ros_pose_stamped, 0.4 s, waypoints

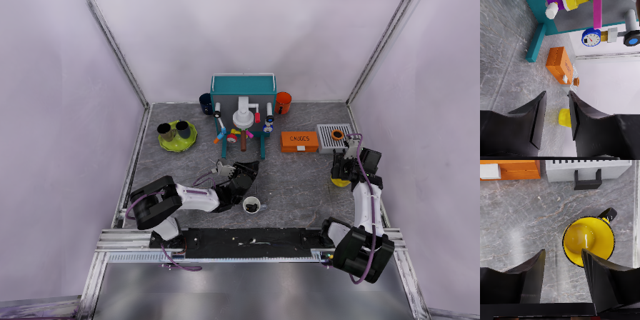R 255 -376 114, 71 -2 -71, -1 -100 2, 55. L 271 -19 131, 94 -24 -26, 17 -33 93, 32. Camera -171 29 951, 50 1 -87, 0 -100 -1
right_pose: {position: {x: 0.2555, y: -0.3758, z: 0.1136}, orientation: {x: 0.924, y: -0.002, z: 0.382, w: 0.010}}
right_gripper: {position: 0.0551}
left_pose: {position: {x: 0.2710, y: -0.0193, z: 0.1309}, orientation: {x: 0.689, y: 0.395, z: 0.437, w: 0.423}}
left_gripper: {position: 0.0316}

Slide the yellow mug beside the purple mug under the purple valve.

right_pose: {position: {x: 0.2511, y: -0.3696, z: 0.1132}, orientation: {x: 0.927, y: 0.007, z: 0.374, w: -0.008}}
right_gripper: {position: 0.0558}
left_pose: {position: {x: 0.2711, y: -0.0194, z: 0.1309}, orientation: {x: 0.689, y: 0.394, z: 0.437, w: 0.422}}
left_gripper: {position: 0.0323}
